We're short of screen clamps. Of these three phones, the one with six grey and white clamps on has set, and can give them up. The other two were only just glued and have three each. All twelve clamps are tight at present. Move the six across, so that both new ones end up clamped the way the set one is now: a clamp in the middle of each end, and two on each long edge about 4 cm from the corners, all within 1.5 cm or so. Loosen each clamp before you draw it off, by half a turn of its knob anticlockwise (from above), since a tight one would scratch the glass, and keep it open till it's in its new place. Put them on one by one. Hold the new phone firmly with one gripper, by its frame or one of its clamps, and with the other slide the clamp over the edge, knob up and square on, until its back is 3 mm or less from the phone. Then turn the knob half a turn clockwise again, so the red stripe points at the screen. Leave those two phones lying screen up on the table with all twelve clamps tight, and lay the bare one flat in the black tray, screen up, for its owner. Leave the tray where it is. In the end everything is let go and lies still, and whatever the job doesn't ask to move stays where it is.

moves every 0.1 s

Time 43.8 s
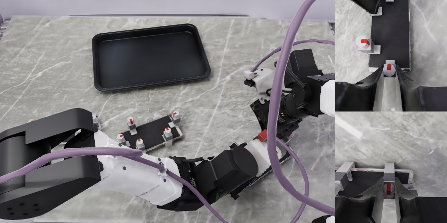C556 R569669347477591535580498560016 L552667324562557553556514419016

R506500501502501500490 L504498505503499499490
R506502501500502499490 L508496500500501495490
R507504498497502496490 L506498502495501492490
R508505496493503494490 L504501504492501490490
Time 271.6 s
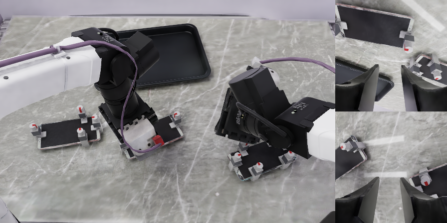C556 R539656343484572568597524497036 L483654343512599503415512448036

R477487533545467477500 L484507476487507507500
R482496524536475480500 L487505477488504505500
R490499518525485485500 L489504478489503504500
R496498514518492490500 L489504478489502504500
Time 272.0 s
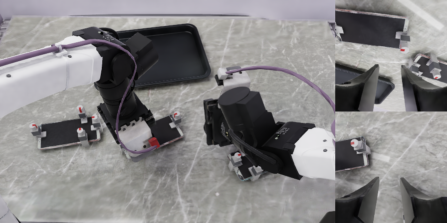C556 R534659347475556579596503528036 L482654343511599501413510451036

R499491513514497495500 L489504479490502505500
R501489511511499499500 L488504479490501505500
R502492508508500499500 L489504481491501505500
R503495506506500499500 L491503484492501504500
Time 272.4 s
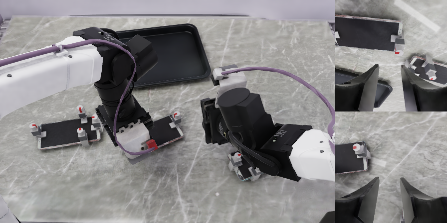C556 R533658349474552581595499531036 L481654340509600496412506452036

R503496505506501499500 L492503488494500503500
R503496505506501500500 L495501492496500502500
R502496505505501500500 L497500496
R501495504503501500500 L498500499
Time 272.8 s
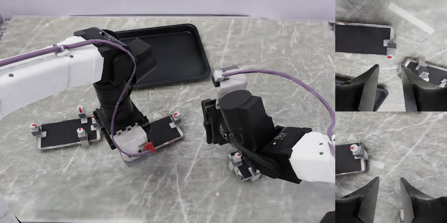C556 R534658349475549583595497531036 L480655337506599492412502452036

R500495503
R500497502
R499497501
R499498500
